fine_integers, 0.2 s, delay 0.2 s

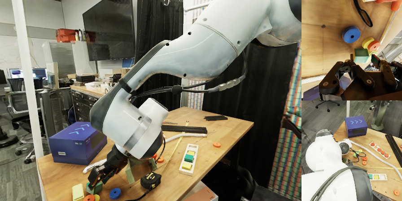R 557 325 38, 41 44 -80, -28 89 35, 49. Camera 127 471 426, 71 -66 -24, -68 -73 -3
55678,32494,3822,-2686,25858,5686,4917

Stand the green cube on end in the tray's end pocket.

56453,32944,3013,-2650,25860,5701,4943
